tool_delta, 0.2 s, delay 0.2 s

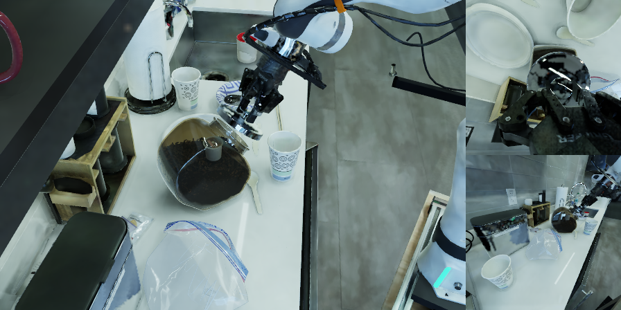R 33 714 971, -47 84 -26, 49 0 -87, 43. Camera 915, 0 66 75, 100 0 0

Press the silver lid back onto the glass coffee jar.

R496499519500500500460
